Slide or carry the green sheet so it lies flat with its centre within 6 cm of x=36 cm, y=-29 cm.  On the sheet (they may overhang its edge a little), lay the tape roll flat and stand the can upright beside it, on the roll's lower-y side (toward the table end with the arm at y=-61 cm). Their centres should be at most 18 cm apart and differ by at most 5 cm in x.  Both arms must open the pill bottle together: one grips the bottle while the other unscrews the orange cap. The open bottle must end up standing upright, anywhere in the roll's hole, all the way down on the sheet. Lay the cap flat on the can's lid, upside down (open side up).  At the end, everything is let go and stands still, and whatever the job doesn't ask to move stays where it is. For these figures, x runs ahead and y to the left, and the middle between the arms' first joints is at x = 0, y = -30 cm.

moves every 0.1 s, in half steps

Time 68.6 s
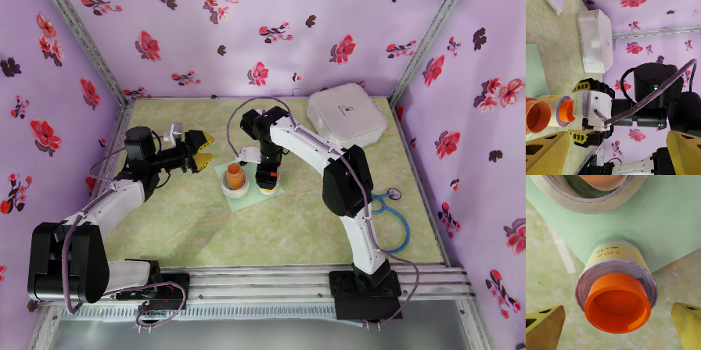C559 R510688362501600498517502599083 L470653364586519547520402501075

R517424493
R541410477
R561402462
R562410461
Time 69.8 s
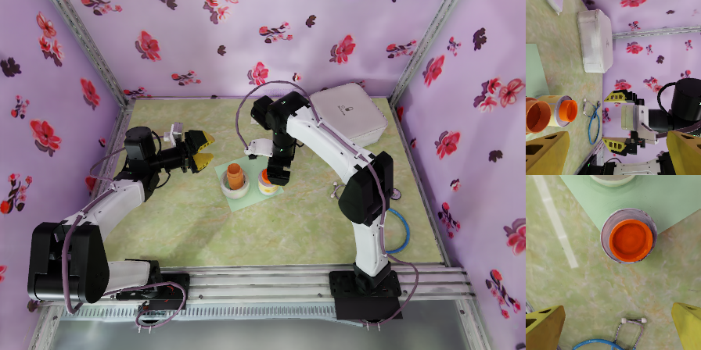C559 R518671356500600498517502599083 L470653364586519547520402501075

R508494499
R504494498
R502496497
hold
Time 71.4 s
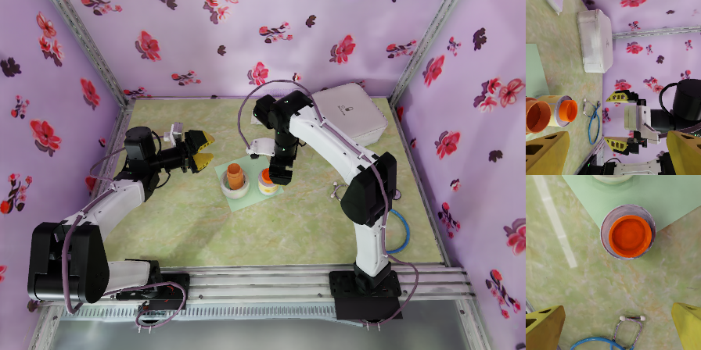C559 R519670356500600499516501599083 L470653364586519547520402501075

done
